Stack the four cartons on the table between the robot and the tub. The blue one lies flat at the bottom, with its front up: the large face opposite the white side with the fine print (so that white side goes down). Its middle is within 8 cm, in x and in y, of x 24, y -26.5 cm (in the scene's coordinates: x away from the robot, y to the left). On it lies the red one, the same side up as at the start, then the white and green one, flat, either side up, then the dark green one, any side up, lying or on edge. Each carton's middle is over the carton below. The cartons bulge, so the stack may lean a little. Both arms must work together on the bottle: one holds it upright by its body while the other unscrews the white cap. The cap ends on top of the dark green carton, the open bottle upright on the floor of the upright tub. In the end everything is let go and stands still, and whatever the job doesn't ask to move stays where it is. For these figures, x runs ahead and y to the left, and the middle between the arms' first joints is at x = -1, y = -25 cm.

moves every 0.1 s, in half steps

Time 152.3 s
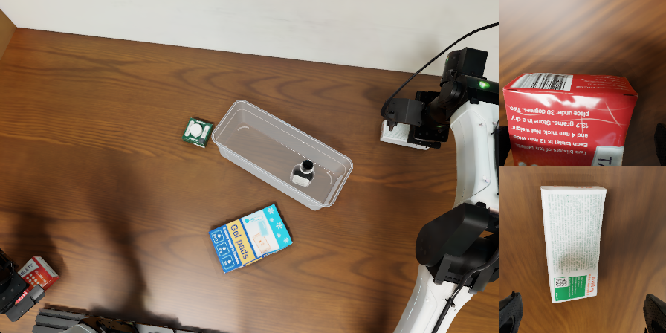C571 R599672337518595524520472594074 L376686248491599494425497566089

L521526495493502491500
L522522497493502491500
L520522497495502491500
L520520499495502491500
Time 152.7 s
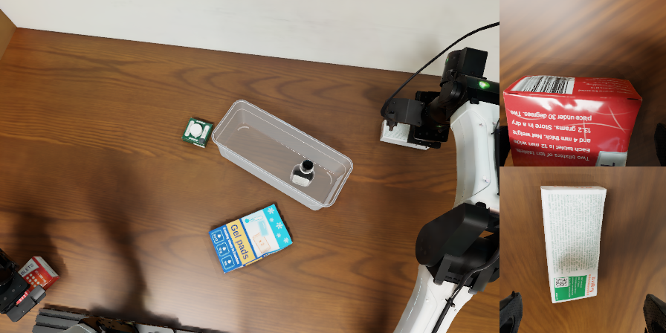C571 R599672337518595524520472594074 L376687248491599493425498566089

L520520499495502491500
L518516497495502493495
L514510496497502496495
L508504497498500498490
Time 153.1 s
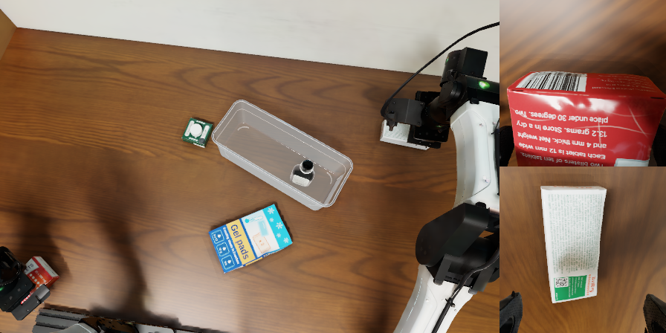C571 R599672337518595524520472594074 L378689248494599491425501566082

L504502499500500498490
L500500502500500500490
L498500502500500500490
L498498500500500500490
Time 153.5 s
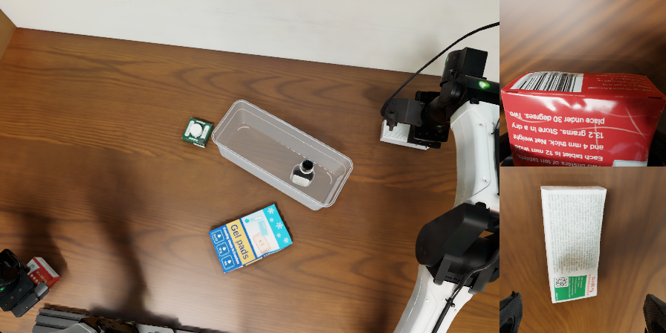C571 R599672337518595524520472594074 L379690248495599491425502566067

L498498500500500500490
L496498501500500502490
L496498503500500502490
L498498500500500500490
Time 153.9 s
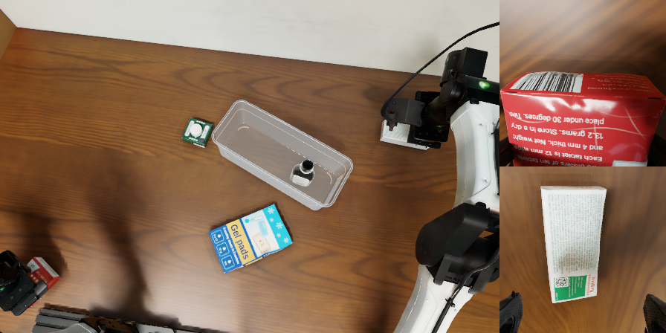C571 R599672337518595524520472594074 L379690248495599491425502566060

L498498500500500500495
L496498501500500502495
L498486502500502502495
L500474502500502500505
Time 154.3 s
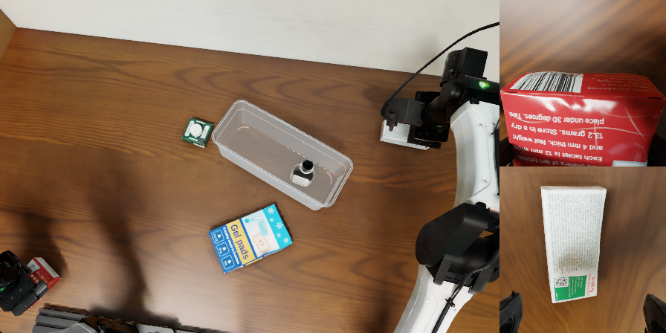C571 R599672337518595524520472594074 L380690247496599490425504566060

L516458510502520502500
L524442523505538505500
L550444537509568507500
L575460542508590503500
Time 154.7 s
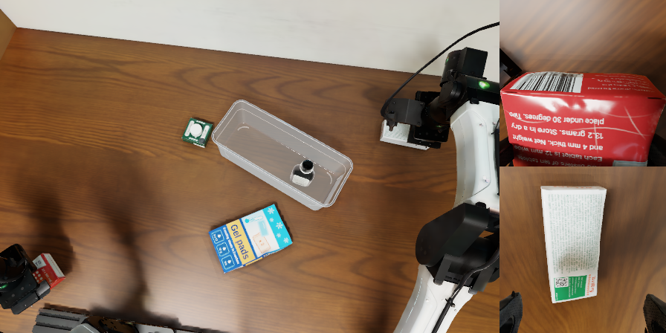C571 R599672337518595524520472594074 L386683250493599492441503580060

L600478538506606497500
L612486532503612493500
L614488536503614493500
L613488538503614493500
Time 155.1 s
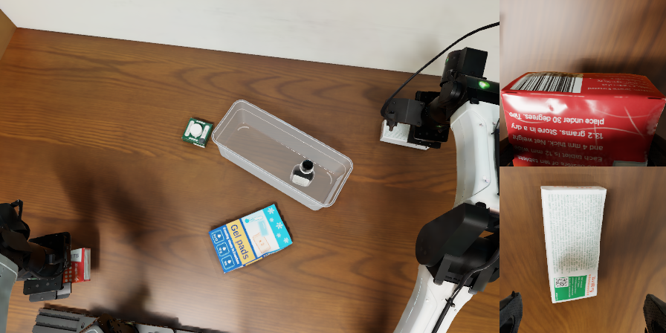C571 R599672337518595524520472594074 L404680256491600496495504600060

L614490536503614493500
L614490534503612493500
L616490532503612492500
L616490532503610492500
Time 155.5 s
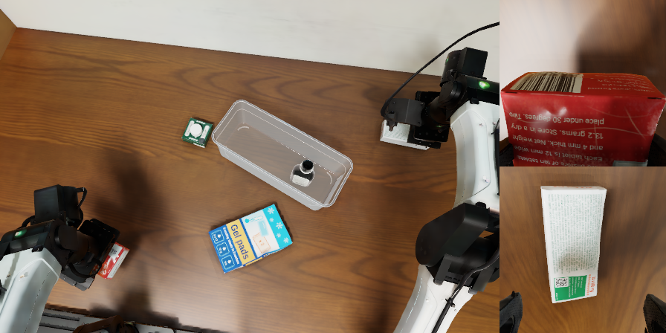C571 R599672337518595524520472594074 L423678261492600501554504584060

L616490532501610492500
L614486534503610492500
L615482540503610493500
L616478546505612491500
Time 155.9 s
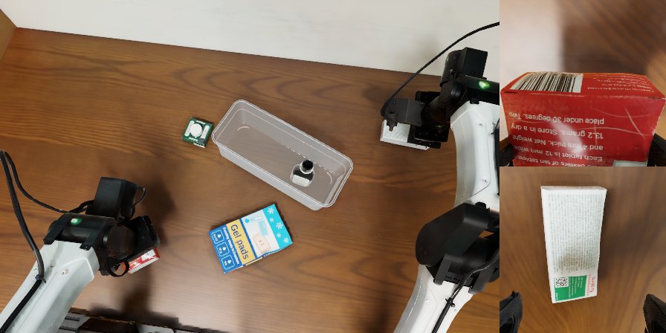C571 R599672337518595524520472594074 L440678264495600503592504539060

L616478546505612491500
L618478546505614491500
L620478547505616491500
L622478549505616491500
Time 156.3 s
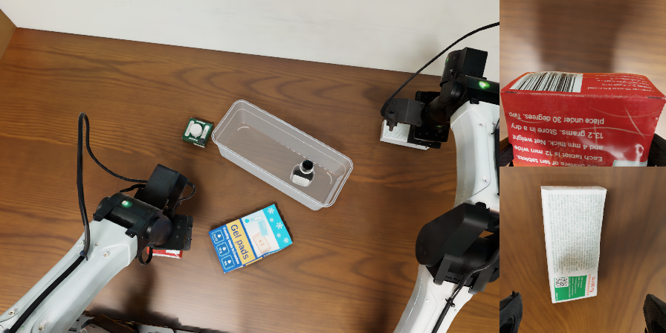C571 R599672337518595524520472594074 L457676270498600504598503482060

L624478547505618489500
L624478547505618489500
L621478543505616489500
L619478539505616489500
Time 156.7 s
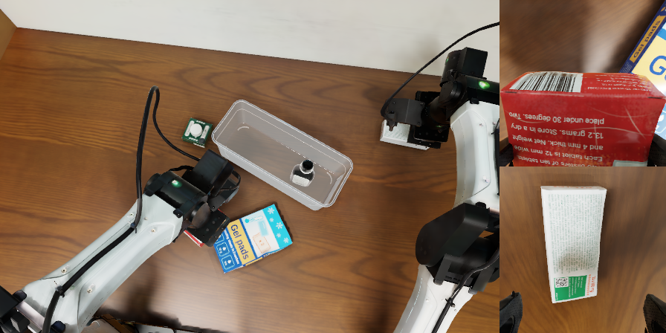C571 R599672337518595524520472594074 L474674279502600505572502431060

L595480527503596490500
L572484520501576490500
L544486510499548490500
L529488504499528490500
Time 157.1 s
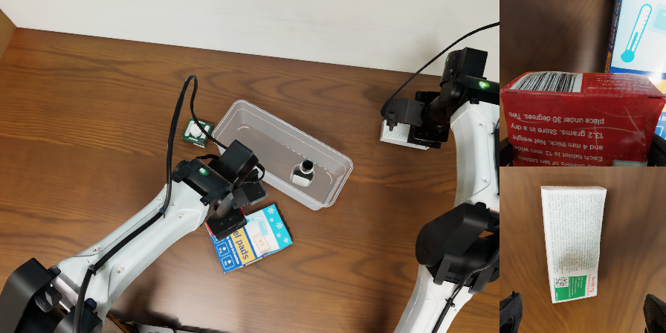C571 R599672337518595524520472594074 L483673283505600505545502411060

L520488499499516492500
L520488501499512492500
L520488501499510492500
L518488501499508492500
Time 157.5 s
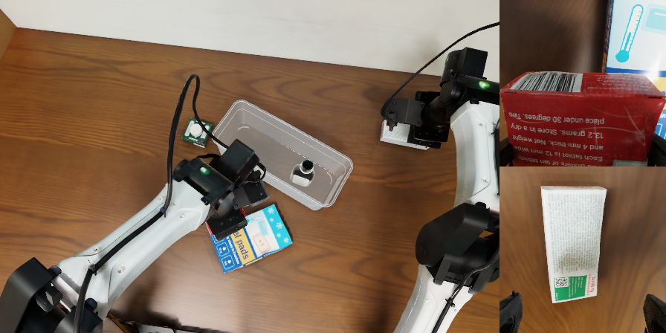C571 R599672337518595524520472594074 L483673283506600504542501409060

L514492500499506492500
L510494499499504494500
L506496499
L502496500
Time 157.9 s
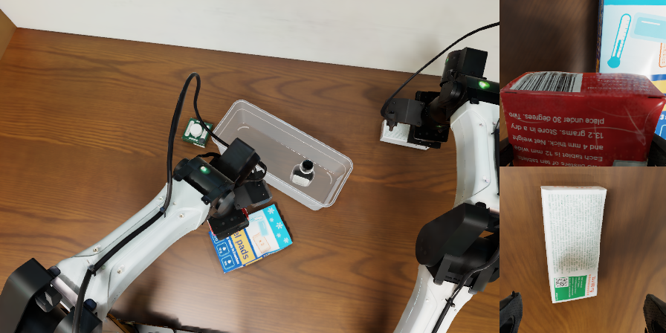C571 R599672337518595524520472594074 L485672282509600503539499408060

hold
hold
hold
L512500488
L527500474
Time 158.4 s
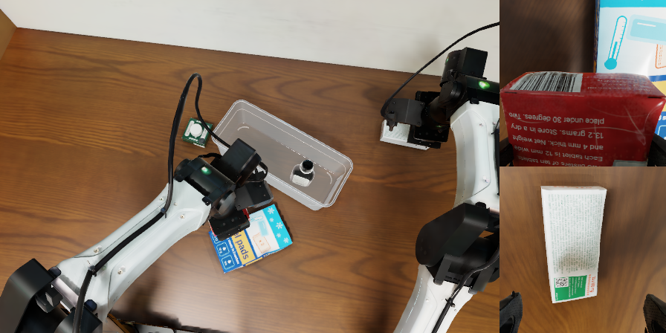C571 R599672337518595524520472594074 L486672281509600503538499407060

L551510446502496500500
L568520426502492500500
L554542429500488502500
L528560443499484506500
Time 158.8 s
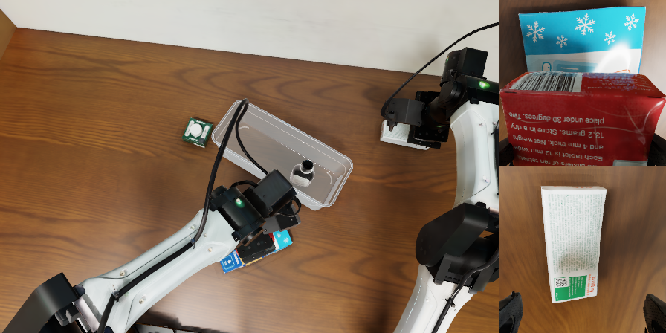C571 R599672337518595524520472594074 L500674271513599504534499406060

R502506502497494490500 L502562471497482508500
R507510505493488481500 L486560486497484510500
R513530504483480468500 L479546493497488510500
R515552508476472457500 L477532493499490510500
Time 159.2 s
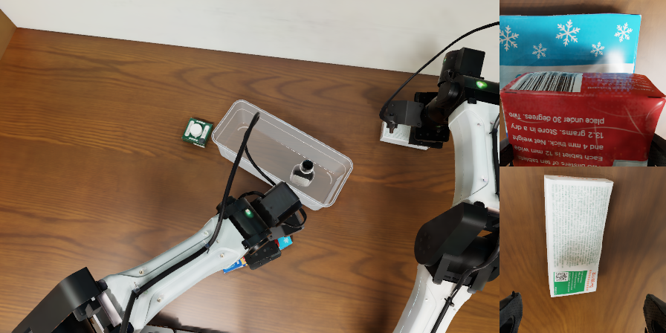C571 R600673337524595522514475596074 L501679269513599503538498407060

R512576510476474463500 L479526495499492508500
R512584510482480472500 L479524495499494508500
R515564508489490481500 L479524495499494508500
R514554500490494487500 L479524495499494508500
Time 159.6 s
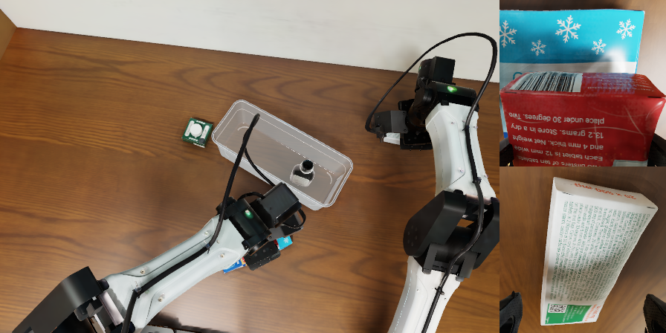C571 R601684338532593517502481598074 L501680269512599503539498408060

R510538499493496491500 L481518497499494508500
R506528499495498493500 L488512500501496506500
R504522499497498494500 L494504501500498502514
R504520499497498494500 L496504499
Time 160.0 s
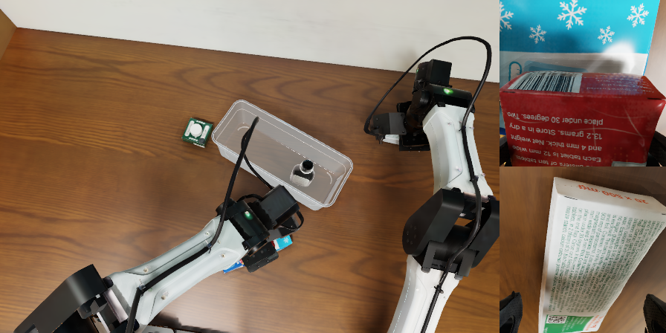C571 R601686338533593517501482598074 L499682268509600503541499409069

R504518497495498495500 L498502498500500500496
R504512499497498494500 L500500500500500500490
R502512502 L500500500500500500494
R500512500
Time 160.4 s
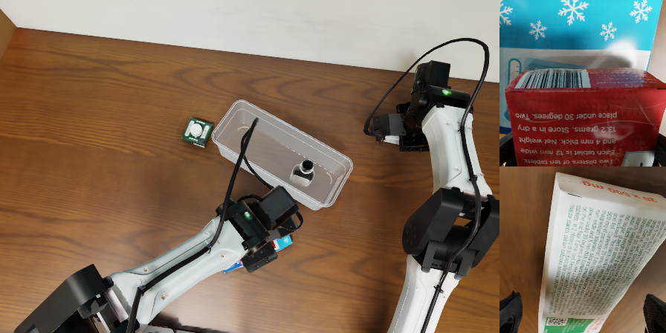C571 R602687338535592517500482598074 L499682268509600504541500409064

R498512498
R498508498
hold
hold
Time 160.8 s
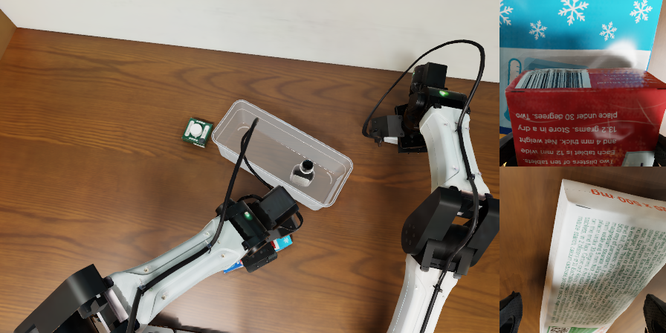C571 R602688338535592516500483599074 L499682268509600504541500409064

R500500500500500500495 L500500500500500500526
R500500500500500500495 L502498500500500500526
R500498502500500500490 L500498500500500500513
R500500500500500500490
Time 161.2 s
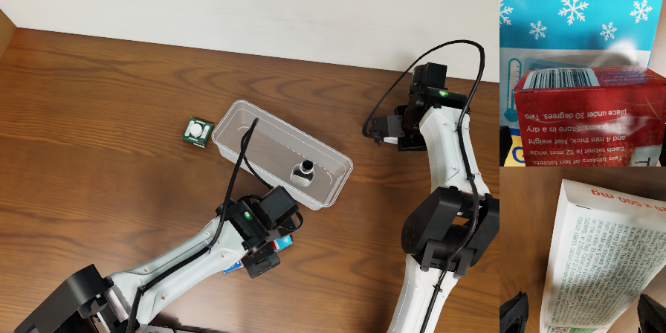C571 R602688338535592516500483599064 L499682268509600504541500409089

R500498502500500500490
R500498502500500500490
R500496502500500500490
R500496502502500500490
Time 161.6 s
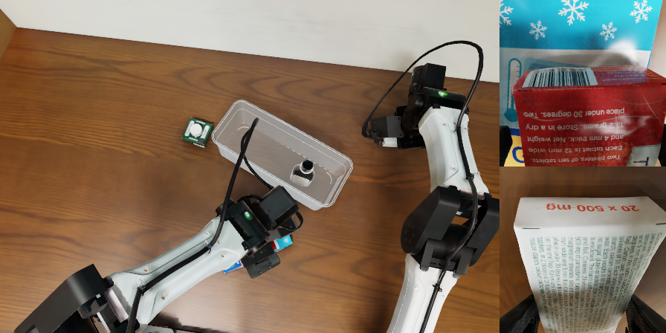C571 R602689338535592515500484599050 L499682268509600504541500409089

R501492504502500500490
R500494502502500500490
R500494502502500500490
R500494502502500500495
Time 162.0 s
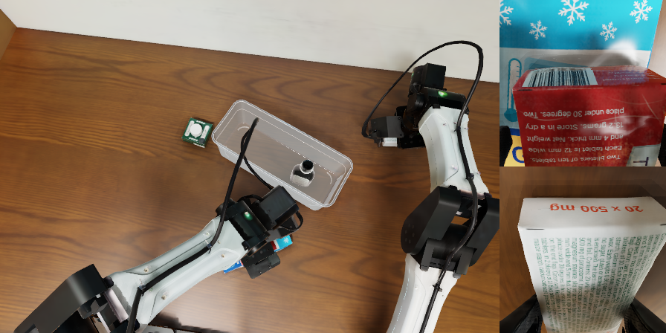C571 R602689338535592515500484599048 L499682268509600504541500409089

R500494502502500500495
R498480502504500499495 L507478505
R498468502504500499505 L513458508
R478436491506496499500 L520428515
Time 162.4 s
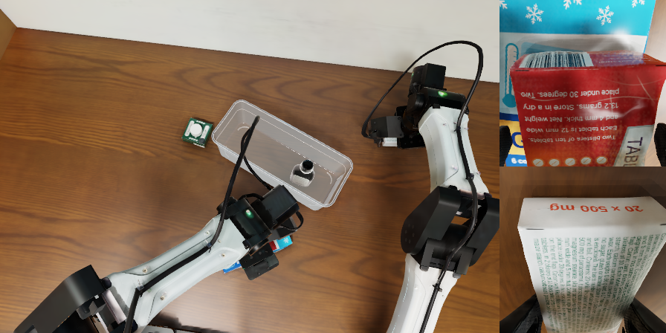C571 R602689338535592515500484599048 L498680267506600501541499409089

R459402484508490499500 L525406519505500491500
R426368466508482499500 L512422525507490491500
R403342461512474498500 L503438536508480489500
R388338452512472498500 L478444560506452489500
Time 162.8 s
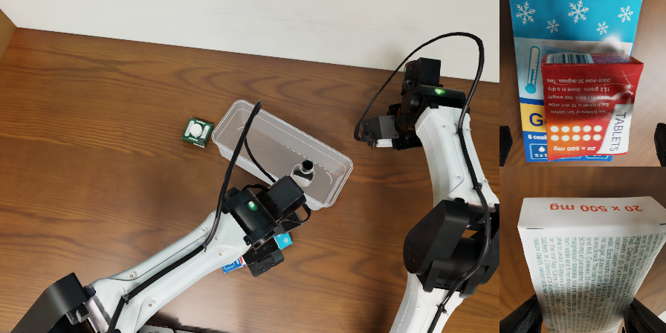C571 R590674333534592520490483598048 L498672269505600501545498411089

R383350444508470501500 L456440585505428489500
R382376436502470502500 L440432606505408489500
R381398432502470502500 L437428610505400489500
R372430428501470504500 L435430610505398489500
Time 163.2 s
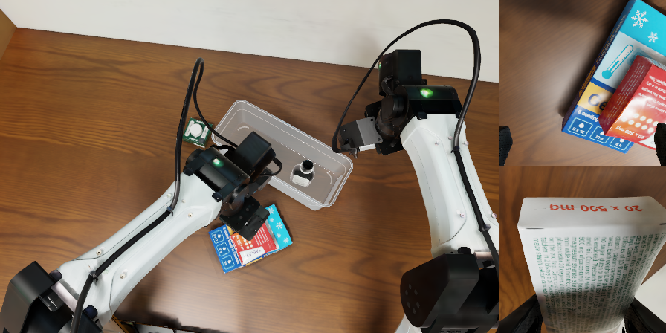C571 R569656324531591526472482594048 L487663283505600503580498440089

R363452421501472504500 L433438611503396492500
R358470415501472504500 L431448609499394494500
R356478414501474504500 L431454607499392494500
R360480413503478504500 L433460609501392494500
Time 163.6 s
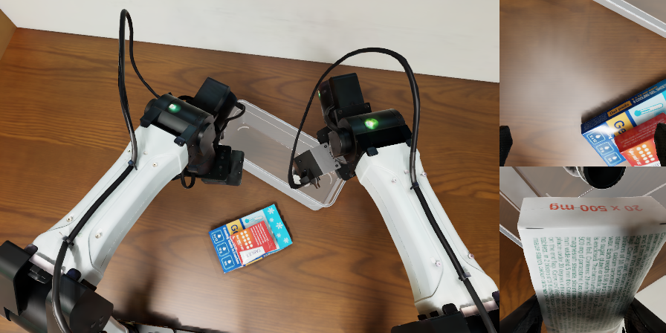C571 R542653310525592530453485587048 L476655299504600504599496491089

R365480416505480503500 L435466608501390494500
R367480416505480503500 L447498607501390494500
R371482416504482501500 L459530607499390494500
R373488417504482501500 L472560601497388494500
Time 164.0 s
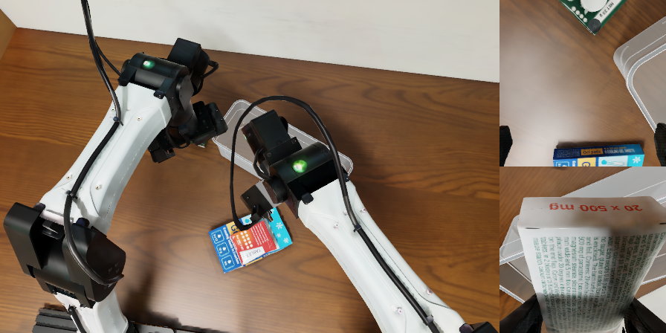C571 R516653297518592534438484577048 L470656316503600505590495544089

R377492419504482501500 L478576600497388496500
R399518432502484502500 L482578600499390496500
R417546443502484502500 L482574600502392498500
R454562462500490500500 L481554581504412497500
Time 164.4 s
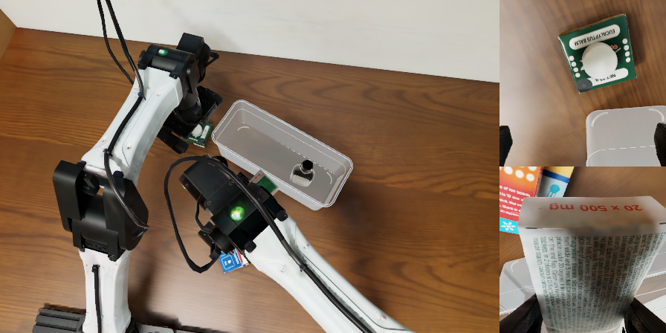C571 R496656286512592537428482567048 L470670331502600502556497583089

R478564475499494496500 L481536563504430499500
R498544486 L484512541506456499500
R507526493 L484500527506474501500
R508512497 L484496516504484501500
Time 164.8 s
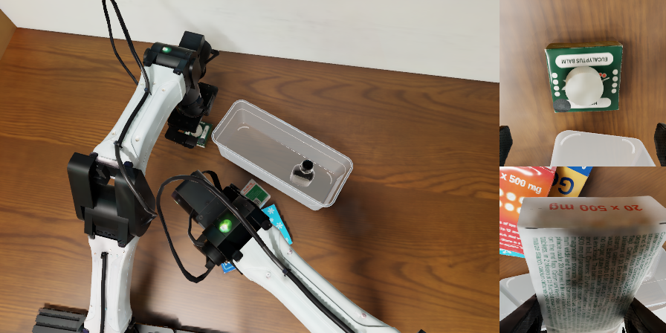C571 R494662284512592537425483565048 L470674336502600503537496593089

R508508497 L484496514504490501500
R506508497 L484496516504494501500
R506510497 L484498514504494501500
R506508497 L486500512
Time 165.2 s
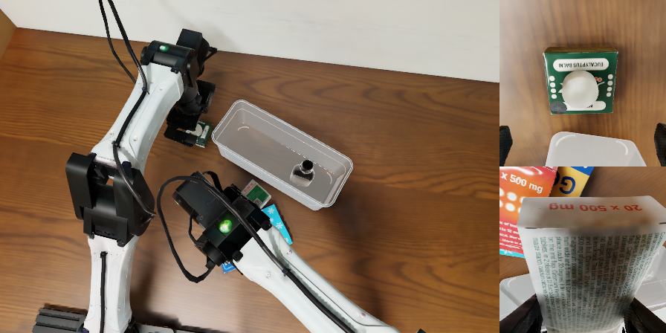C571 R494663284512592537426484565048 L469673337502600505534495594089

R504504497 L491502505
L497502505
hold
hold
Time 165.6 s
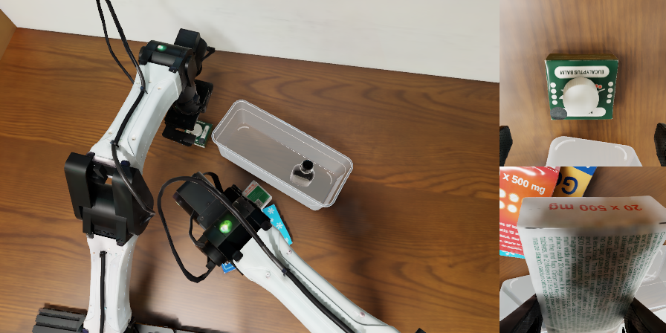C571 R495663283513592537427484566048 L468673338501600505533495594089

hold
hold
hold
R506502487
R512504474498498502500
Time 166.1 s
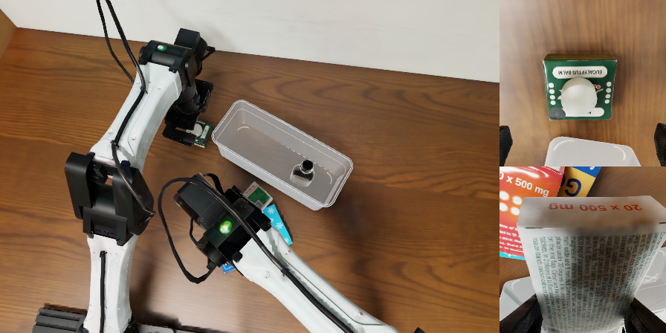C571 R495665282514592536426486566048 L468673338501600505533495594089

R522512454
R526506442503496506500
R519510449505496507500
R511520464505498507500
